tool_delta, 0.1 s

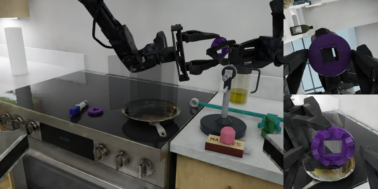R 199 101 629, -54 1 84, 84 1 54, 75. L 190 101 640, 97 -21 -13, -22 -97 -12, 58. Camera 397, 0 33 94, 100 0 0

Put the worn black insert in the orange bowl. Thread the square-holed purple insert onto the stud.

R500500500500500500498 L500500500500500500486
